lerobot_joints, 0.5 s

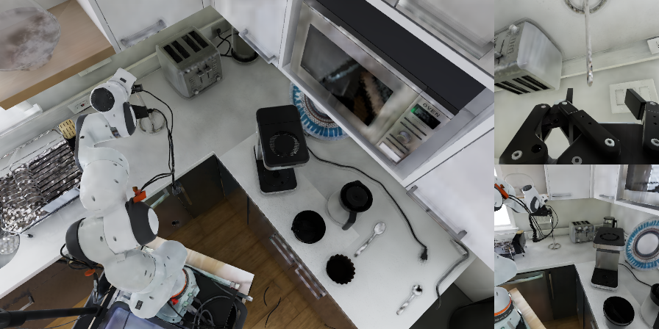R joints -94 -4 129 -111 3 159 0, 595 433 553, 58 39 -71, -56 83 0, 70. Camera 59 -294 1513, 38 15 -91, 36 -93 0
{"j1.pos": -93.8, "j2.pos": -4.1, "j3.pos": 129.2, "j4.pos": -111.2, "j5.pos": 2.9, "j6.pos": 159.4, "j7.pos": -0.3, "grip.pos": 80}

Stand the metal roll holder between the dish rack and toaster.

{"j1.pos": -93.9, "j2.pos": -4.9, "j3.pos": 129.2, "j4.pos": -110.6, "j5.pos": 3.3, "j6.pos": 159.3, "j7.pos": -0.5, "grip.pos": 81}
